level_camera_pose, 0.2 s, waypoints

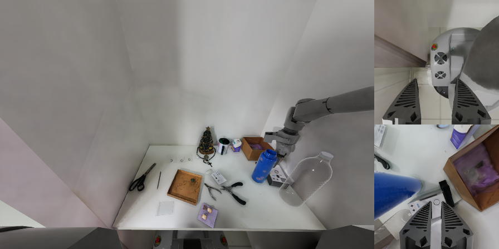R 535 552 463, 2 100 -1, 57 0 82, 30. L -201 922 61, 0 98 18, 100 0 0, 119. Base. Camera 631, 0 50 87, 100 0 0
R634638366502600499557500582030 L450731265500598518600500500119 B500500500

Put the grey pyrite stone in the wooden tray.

R634631366502600498557500582030
